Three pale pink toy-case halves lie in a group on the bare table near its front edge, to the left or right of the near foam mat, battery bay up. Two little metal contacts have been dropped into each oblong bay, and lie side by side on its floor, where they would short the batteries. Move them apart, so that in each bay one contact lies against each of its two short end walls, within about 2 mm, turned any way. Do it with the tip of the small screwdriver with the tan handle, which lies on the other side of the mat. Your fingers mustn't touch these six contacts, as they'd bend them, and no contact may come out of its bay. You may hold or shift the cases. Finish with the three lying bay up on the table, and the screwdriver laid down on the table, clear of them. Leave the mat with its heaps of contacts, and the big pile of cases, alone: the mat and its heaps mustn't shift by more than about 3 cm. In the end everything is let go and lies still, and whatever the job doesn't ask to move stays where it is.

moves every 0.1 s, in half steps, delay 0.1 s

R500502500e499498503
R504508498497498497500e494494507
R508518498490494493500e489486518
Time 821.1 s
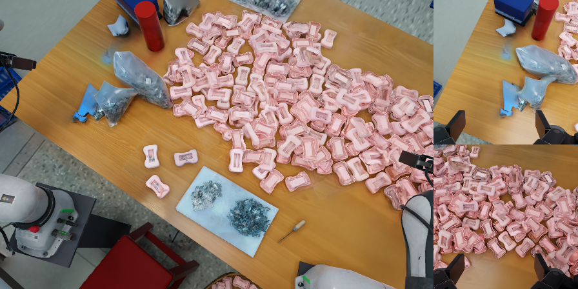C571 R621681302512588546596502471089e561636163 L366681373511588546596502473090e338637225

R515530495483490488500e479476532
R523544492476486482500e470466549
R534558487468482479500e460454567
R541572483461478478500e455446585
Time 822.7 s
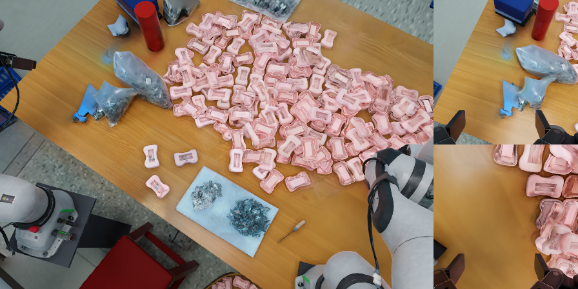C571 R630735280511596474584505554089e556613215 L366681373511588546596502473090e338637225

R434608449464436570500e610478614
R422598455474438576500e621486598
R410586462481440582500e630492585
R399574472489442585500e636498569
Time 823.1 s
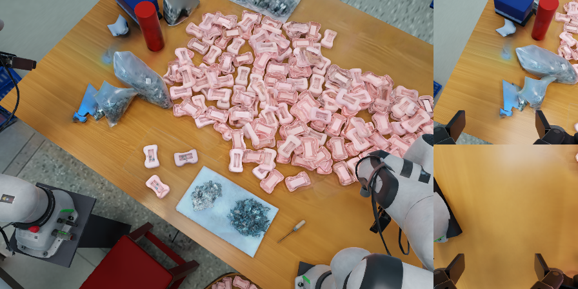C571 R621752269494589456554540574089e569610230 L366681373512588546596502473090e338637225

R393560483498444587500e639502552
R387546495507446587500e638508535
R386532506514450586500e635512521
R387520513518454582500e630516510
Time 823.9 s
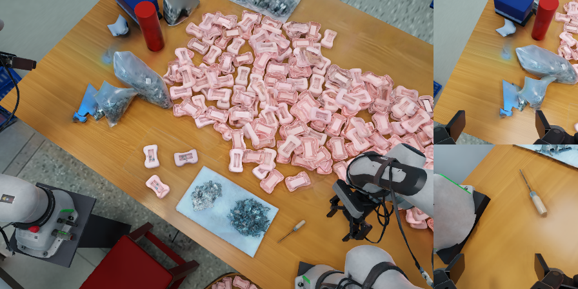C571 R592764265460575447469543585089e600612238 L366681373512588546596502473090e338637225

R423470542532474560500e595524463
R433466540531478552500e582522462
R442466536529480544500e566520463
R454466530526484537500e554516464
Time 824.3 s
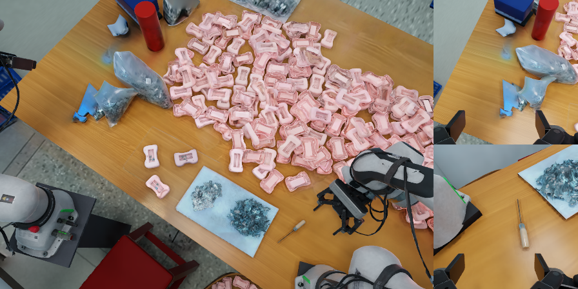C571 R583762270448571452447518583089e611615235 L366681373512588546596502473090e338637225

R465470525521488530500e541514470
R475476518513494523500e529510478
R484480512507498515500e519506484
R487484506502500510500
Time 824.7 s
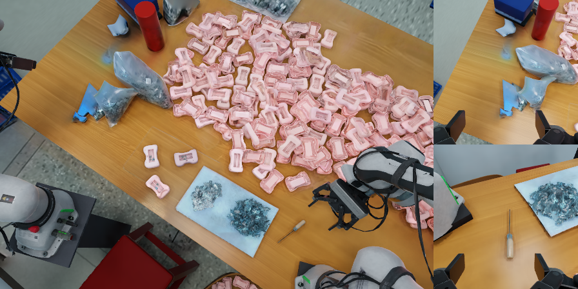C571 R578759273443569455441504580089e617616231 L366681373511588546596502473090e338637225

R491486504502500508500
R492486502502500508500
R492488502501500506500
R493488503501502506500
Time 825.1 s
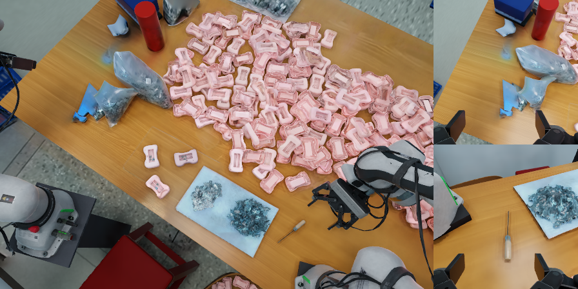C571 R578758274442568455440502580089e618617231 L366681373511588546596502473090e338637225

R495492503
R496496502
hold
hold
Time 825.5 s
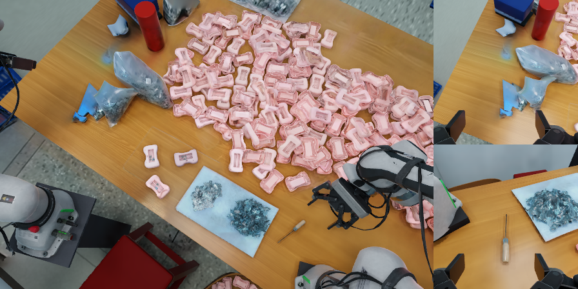C571 R577757274440567456441500580089e618617230 L366681373511588546596502473090e338637225

hold
hold
hold
R479520488491500509460
R460534476484498518460
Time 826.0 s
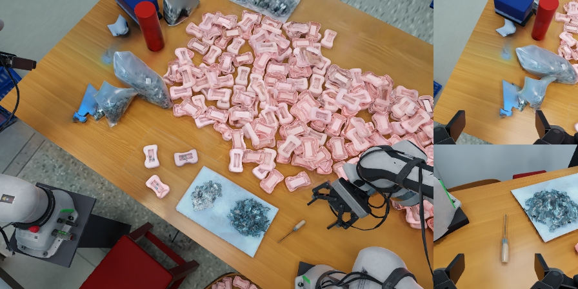C571 R577757274440567456441500581089e620618231 L366681373511588546596502473090e338637225

R453540475481498522460e601570546
R451544479482498524466e616586546
R459544484485498520480
R466542489488500517491
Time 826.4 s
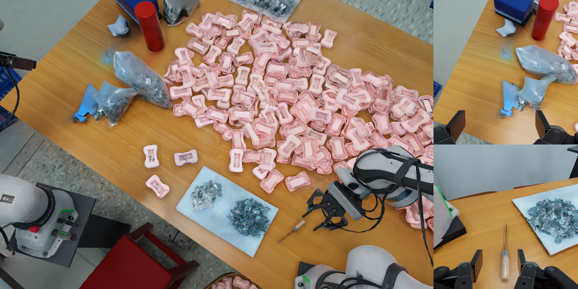C571 R571761270434557451440500580045e628624236 L366681373512588546596502473090e338637225

R478542495491500509500
R488544499494500501500
R498538501496498495500
R503538501497496493500e525532517
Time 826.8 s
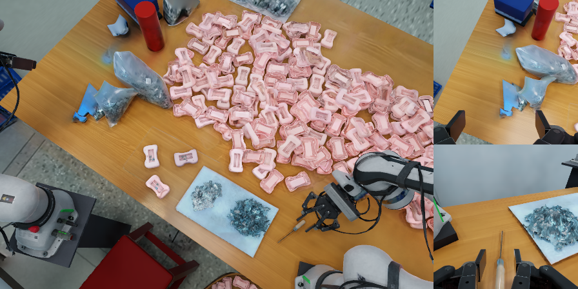C571 R567765269428548450441497581040e638633239 L366681373512588546596502473090e338637225

R506538499498496490500e521528517
R506538499498496490500
R504538498498498492500
R502540499498498492500
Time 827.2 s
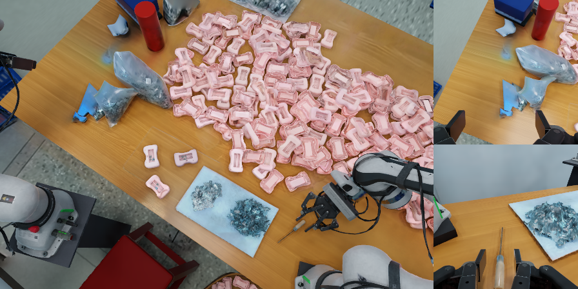C571 R567767269429548449441498581040e641636240 L366681373512588546596502473090e338637225

R501540497498498492500
R501536497498498492500
R501530497498496492500
R504526498498496492500
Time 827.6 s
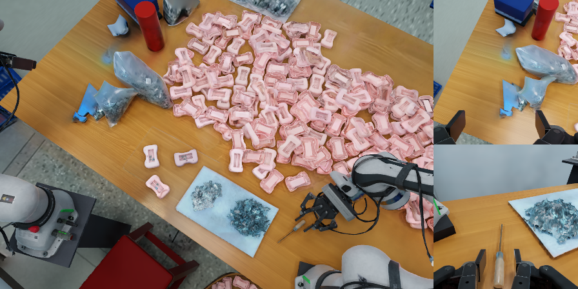C571 R567769269428548449441497581040e643638241 L366681373512588546596502473090e338637225

R505524497498496490500
R505522497498496490500
R505522496498496490500
R503518497498498492500
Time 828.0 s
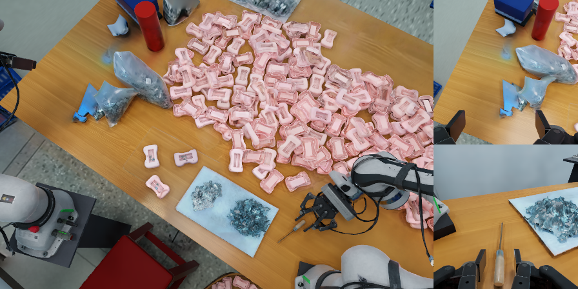C571 R568771269429548448440498580040e643639242 L366681373512588546596502473090e338637225

R499512498
R500506500
hold
hold
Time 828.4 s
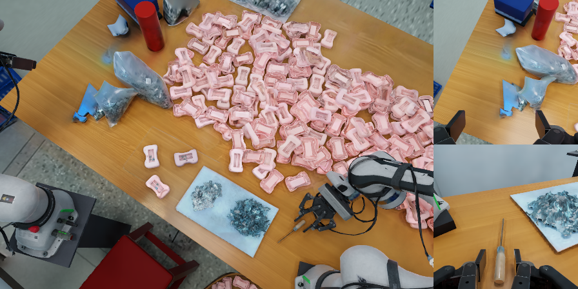C571 R567773269431550447440501580040e643640243 L366681373512588546596502473090e338637225

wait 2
R499502498
R496506495
R493510494
R490512493
R489510494
R490506493
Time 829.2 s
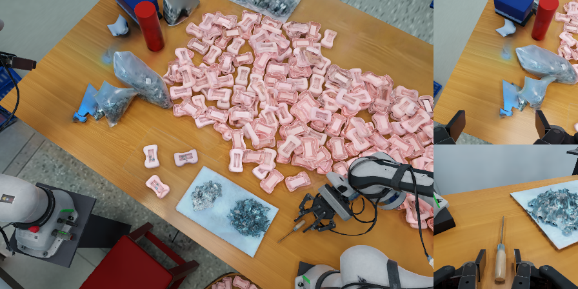C571 R568774269431550448440501580040e644640243 L366681373512588546596502473090e338637225

R491502495
R496500495
R496500495
R496500495
R496500495
R498500496
R498500496
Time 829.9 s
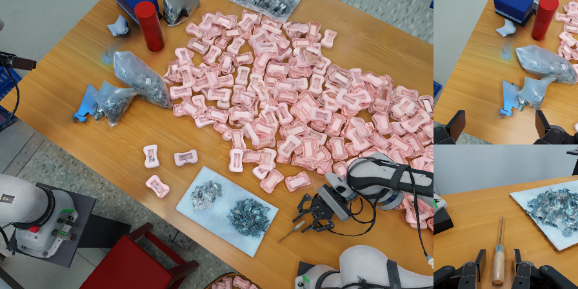C571 R567774269431550448440500580040e644641244 L366681373512588546596502473090e338637225

hold
hold
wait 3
R502500499500500500460
R502500499500500500460
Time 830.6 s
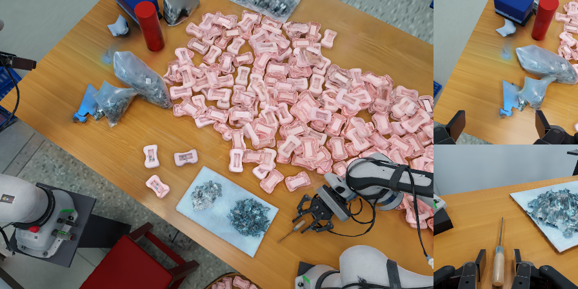C571 R566774268431550448440501580040e644641244 L366681373512588546596502473090e338637225

R502500499500500500460
R502500499502500499474
R502500499502500499487
R502500499502500499487
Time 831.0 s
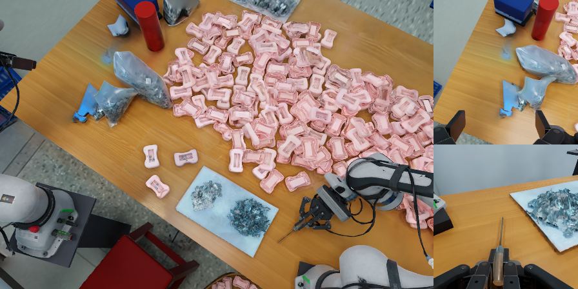C571 R566774268431550448440501580013e644641243 L366681373512588546596502473090e338637225

R502500499502500499487
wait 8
R502464499
R502430499
R493400514503496497490
R489382523501492493490
R482398537503486488490
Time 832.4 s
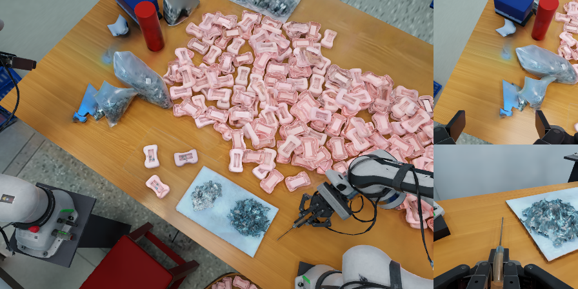C571 R564767271431551449440497580013e642637240 L366681373512588546596502473090e338637225

R473420550506484484490
R465436558506482484490
R473454546502488490490
R471456557503488492490
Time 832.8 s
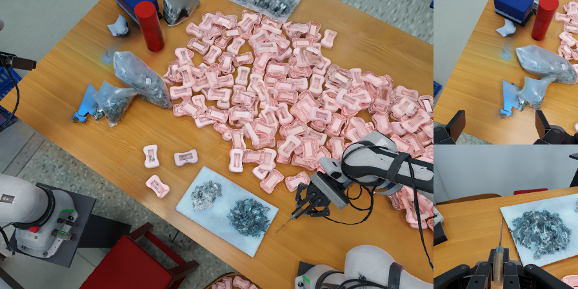C571 R560757277439559447433498575013e633628239 L366681373512588546596502473090e338637225

R465452567505486491490
R456444582508484490490
R464450565505488491490
R457450564507486490490
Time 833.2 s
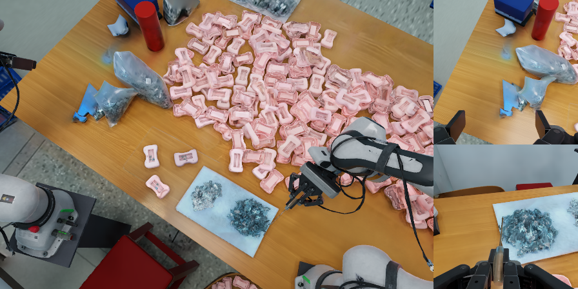C571 R555753285446565446428498570013e630627243 L366681373512588546596502473090e338637225

R452452562508486490490
R442450571511484486490
R454456559508488490490
R447460557511488486490
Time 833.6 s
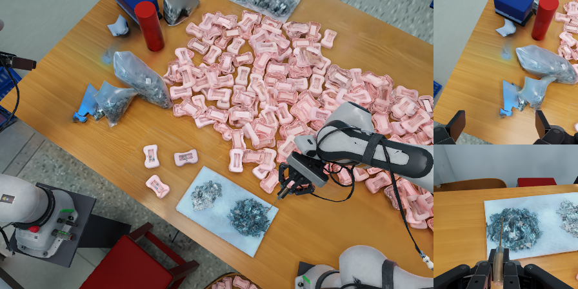C571 R548749293453570447423497564013e625625247 L366681373512588546596502473090e338637225

R441462558515488484490
R428460564519488484490
R444466555514492487490
R440468552517490485490
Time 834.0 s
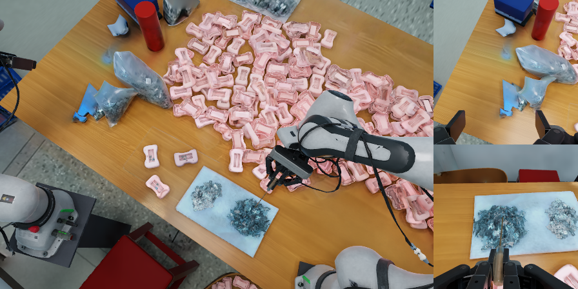C571 R539746299461577450419497559013e619623251 L366681373512588546596502473090e338637225

R435470554519490484490
R423468558523490483490
R440470547517492485490
R438472546520490482490
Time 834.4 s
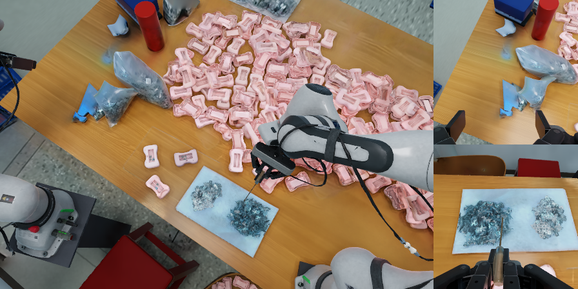C571 R529744304468583455416497554013e611621254 L366681373512588546596502473090e338637225

R434474548522490481490
R421472554527490481490
R440476546521492484490
R436476543523492483490
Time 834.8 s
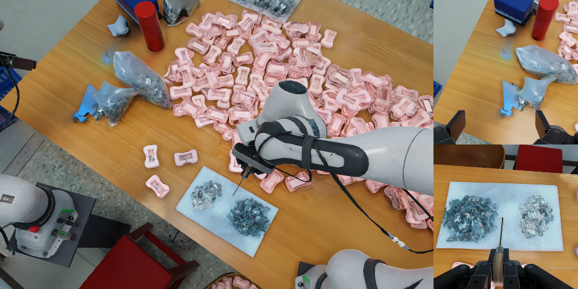C571 R518743308475589463413497549013e602619256 L366681373512588546596502473090e338637225

R434478544525492482490
R420478546527492483490
R436478538522496485490
R432478534522496485490
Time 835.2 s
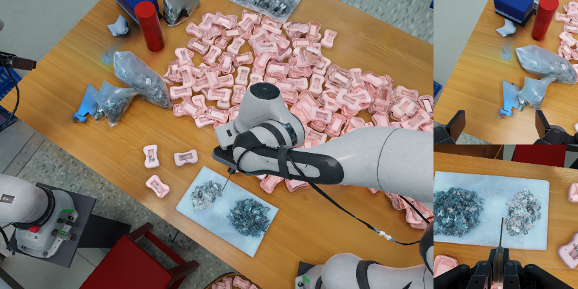C571 R508742311483595472411497545013e593618257 L366681373512588546596502473090e338637225

R430478535524496485490
R417478536528494485490
R432478529521496488490
R428478525521496488490
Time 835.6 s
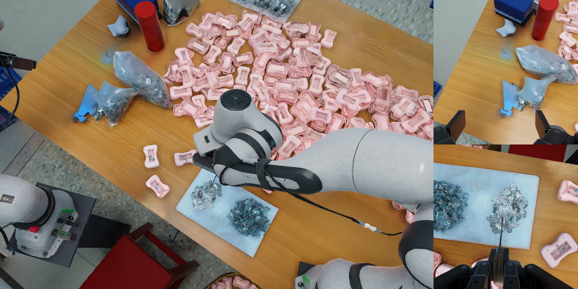C571 R497742313490598483409498540013e585618259 L366681373512588546596502473090e338637225

R425480524523496487490
R414482524527496487490
R430484519520500491490
R424486511520500491490
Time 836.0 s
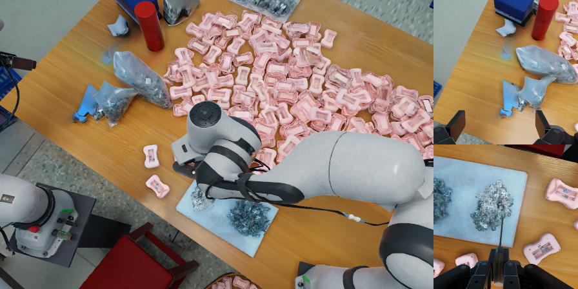C571 R486742313497600495407499536013e578619260 L366681373512588546596502473090e338637225

R421490510520500491490
R409494509522498490490
R426496506515500493490
R423502500513500494490
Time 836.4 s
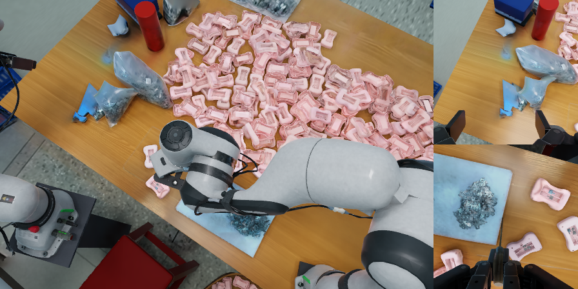C571 R475741313501600508406498533013e570620260 L366681373512588546596502473090e338637225

R422506503514500491490
R410510502517500490490
R428510502511502490490
R422512499511502490490
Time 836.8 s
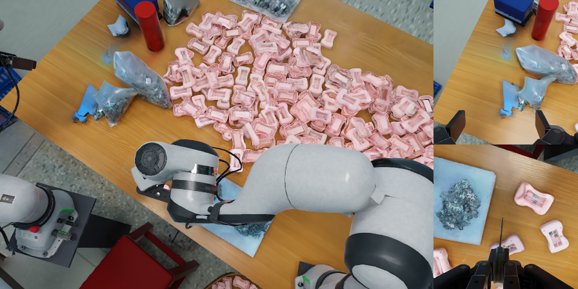C571 R464741310503598519405497530013e563622261 L366681373512588546596502473090e338637225

R420512504515502489490
R412514505519502489490
R427514505513504490490
R433520502511504490490
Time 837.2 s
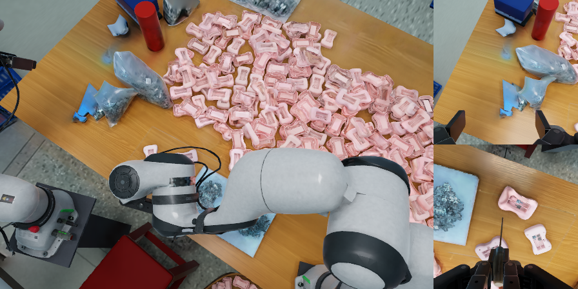C571 R453741308505596529404497527013e556626263 L366681373512588546596502473090e338637225

R443522511511504490490
R448522515511506490490
R453524513509506491490
R459522512507506492490
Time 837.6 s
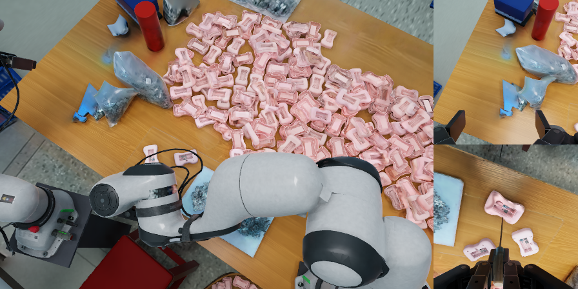C571 R445743306507593535403498525013e548630264 L366681373512588546596502473090e338637225

R474524514504506494490
R483526517502508495490
R493528519502508495490
R496530520502508495490
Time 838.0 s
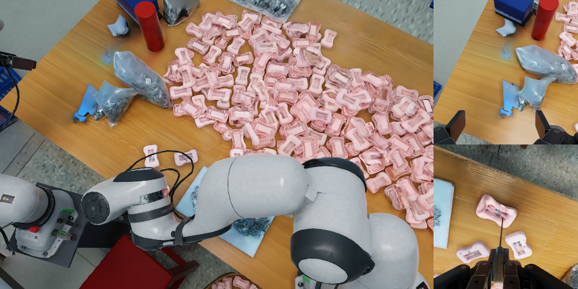C571 R441745305507592537403498524013e545633264 L366681373512588546596502473090e338637225

R497530517502508495490
R494528516500508496490
R494522516500508496490
R494516516500508496490
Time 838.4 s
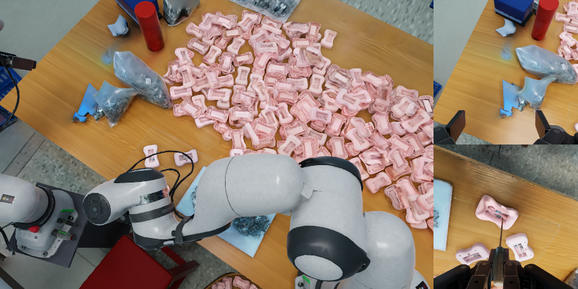C571 R442748306508592538403499524013e544634265 L366681373512588546596502473090e338637225

R494512516500508496490
R494510516501508497490
R494510516500508496490
R496510515500508496490
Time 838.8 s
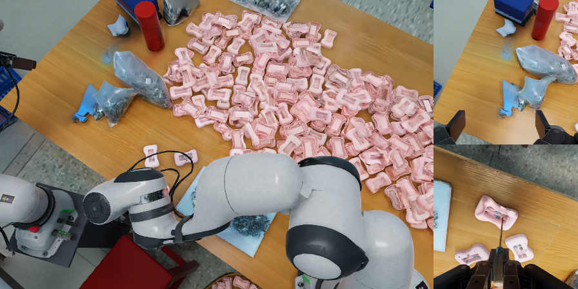C571 R441748306508592538403499524013e543635266 L366681373512588546596502473090e338637225

R495510513500506496490
R495508509
R495506504
hold
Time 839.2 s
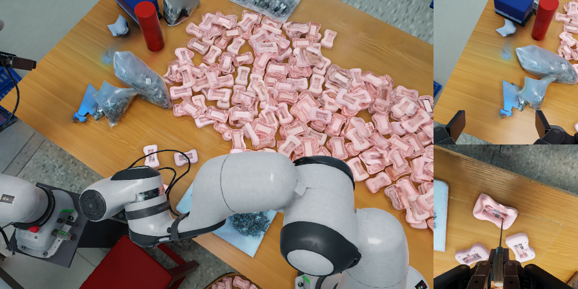C571 R441750307511592537404501527013e542637267 L366681373512588546596502473090e338637225

hold
R503494501
R504494498
R504494498
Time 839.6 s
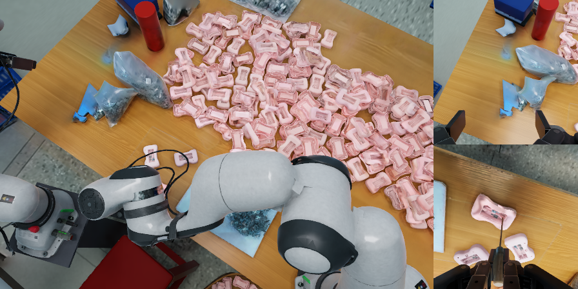C571 R440750308511592537404501527013e541638267 L366681373512588546596502473090e338637225

R504494498
R504494498
R504494500
R504494500
R504494500
R504494500
R506496499
R505496497
R505500497
R505500497
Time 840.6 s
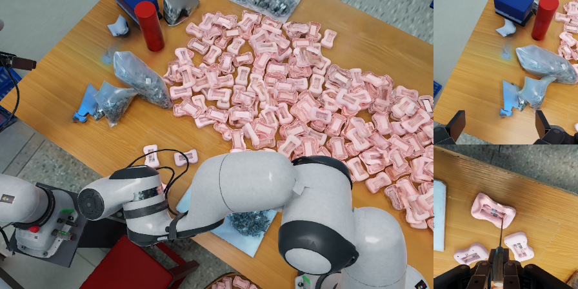C571 R440749308511592538404500527013e541638267 L366681373512588546596502473090e338637225

R505502497
R504502498
hold
hold
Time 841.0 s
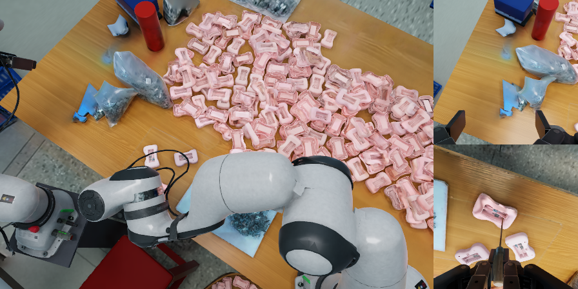C571 R441749307511592538404501527013e541637267 L366681373512588546596502473090e338637225

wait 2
R502506504
R504510505
R503512505
R502510504
R497508503
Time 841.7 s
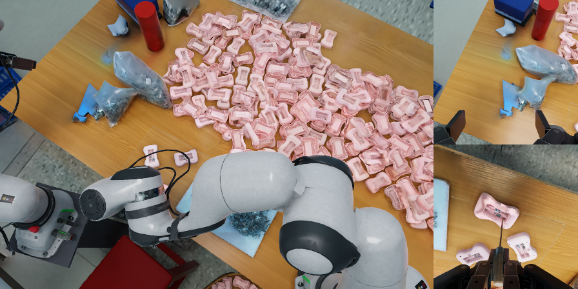C571 R442750308512592537404501527013e541637267 L366681373512588546596502473090e338637225

R495506503
R495506503
R494506501
R494506501
R494506501
R494506501
R496506502
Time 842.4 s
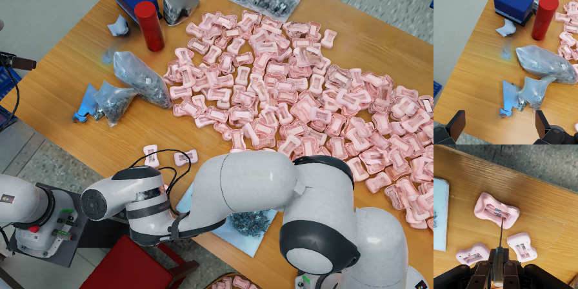C571 R442750308512592538404501527013e542637267 L366681373512588546596502473090e338637225

R496504500
R497504499
R497504499
R497504499
R497504499
R497504499
R497502499
hold
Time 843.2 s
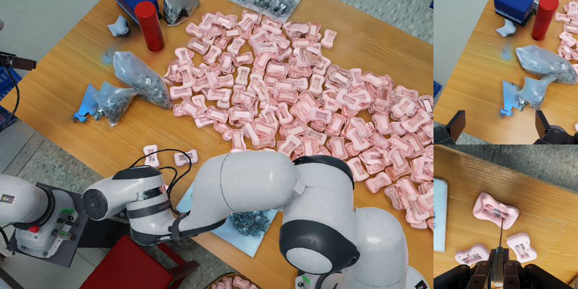C571 R442751308511592538404501527013e542637267 L366681373512588546596502473090e338637225

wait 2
R497506499
R496512500
R496518500
R497520499
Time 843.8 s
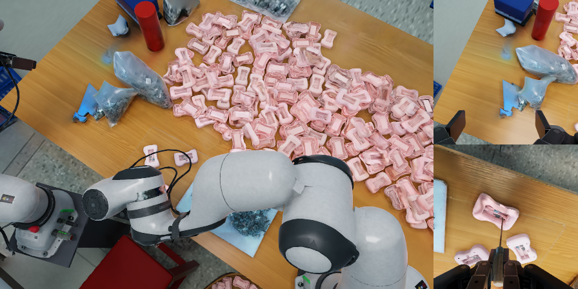C571 R442752308511592538404501527013e541638267 L366681373512588546596502473090e338637225

R498516501
R496516502
R497514503
R496510502
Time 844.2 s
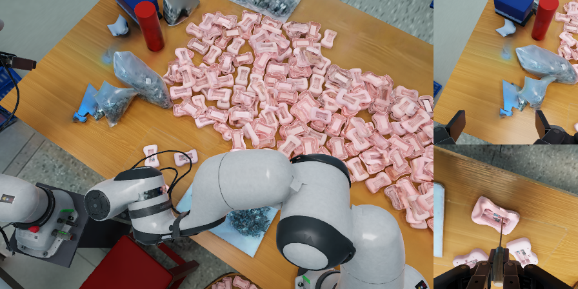C571 R442754308511592537404501527013e541639268 L366681373512588546596502473090e338637225

R496510502
R496510502
R496510502
R498510501
R498510501
R498510501
R498510501
R498510501
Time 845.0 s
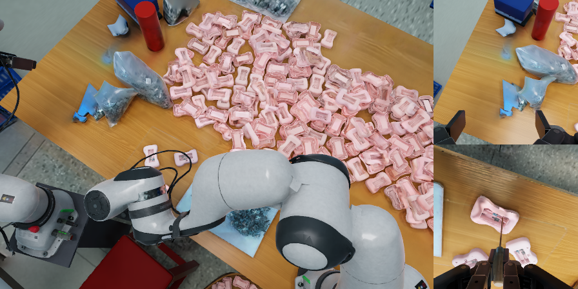C571 R441754308511592538404500527013e541639268 L366681373512588546596502473090e338637225

R498510501
R497496499
R497484497
R498484496
R498484496
R502488490
R507490486
R512490483
R517492479
R522490477
R525490473
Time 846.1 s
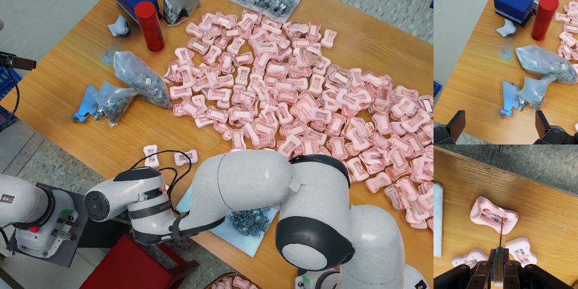C571 R441754308511592538404500527013e541639268 L366681373512588546596502473090e338637225

R530492470
R534492469
R539492469
R541492470
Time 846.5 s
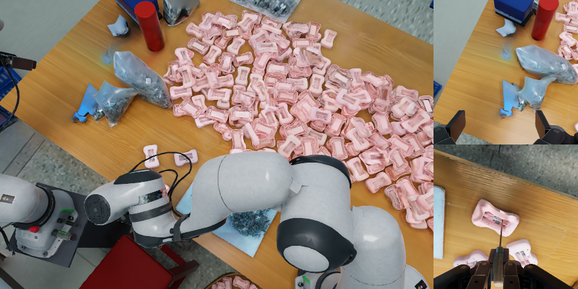C571 R442754306510592538404500527013e541638268 L366681373512588546596502473090e338637225

R538492473
R536492479
R534492482
R531492486
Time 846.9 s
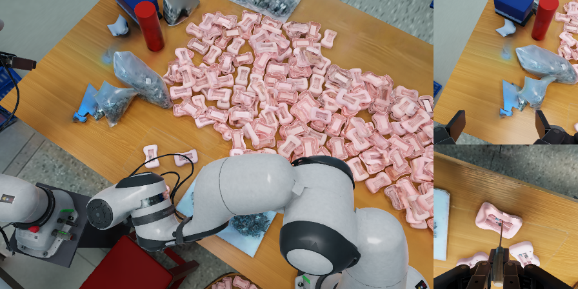C571 R443754304510592538404499527013e542637267 L366681373512588546596502473090e338637225

R531492486
R529492487
R527492487
R520492491
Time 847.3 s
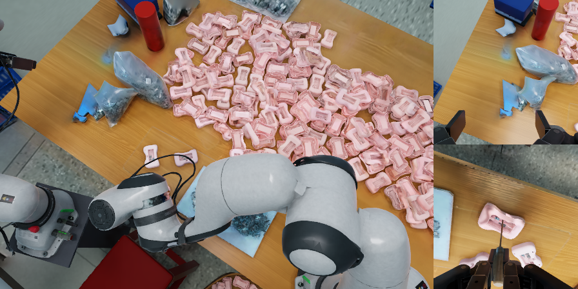C571 R445754303510592538404500527013e543636267 L366681373512588546596502473090e338637225

R511492495
R502492499
R494492501
R491492504
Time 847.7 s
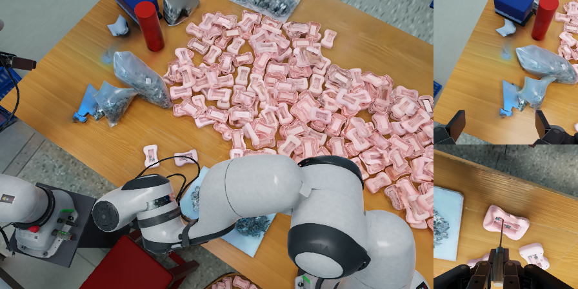C571 R448754302512592537404501527013e544634266 L366681373512588546596502473090e338637225

R491494504
R493496503
R493498503
R495498503
